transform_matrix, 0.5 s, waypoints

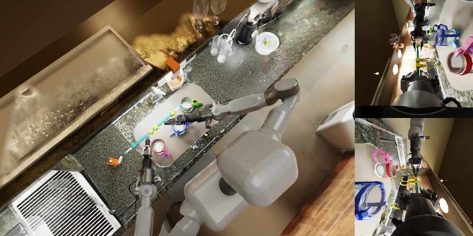R 401 2 208, 44 90 1, 0 -1 100, 31. L 401 123 211, 79 -61 -1, 0 1 -100, 12. Camera 132 133 1272, 23 -18 -96, -62 -79 0
right matrix: -0.900 0.004 0.436 0.401 0.436 -0.014 0.900 0.002 0.010 1.000 0.011 0.208; gripper: 0.031
left matrix: -0.609 -0.004 0.793 0.401 -0.793 0.010 -0.609 0.123 -0.005 -1.000 -0.009 0.211; gripper: 0.012

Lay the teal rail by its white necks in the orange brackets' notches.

right matrix: -0.900 0.000 0.435 0.415 0.435 -0.015 0.900 0.029 0.006 1.000 0.013 0.210; gripper: 0.032
left matrix: -0.610 -0.004 0.792 0.401 -0.792 0.008 -0.610 0.123 -0.004 -1.000 -0.008 0.211; gripper: 0.000
